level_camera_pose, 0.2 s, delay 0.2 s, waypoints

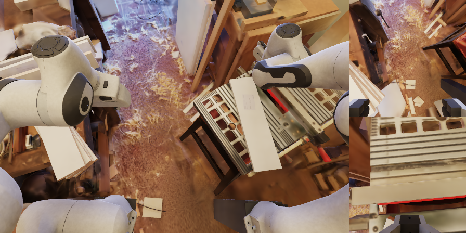R 407 763 510, 19 98 9, 42 0 -91, 0. L -232 588 269, 2 100 0, 100 -2 -4, 78. Camera 852, 0 93 37, 100 0 0
R602691378519598509542500409000 L442647317502600500600498496078

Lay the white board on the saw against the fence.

R602692378519598508541500409000
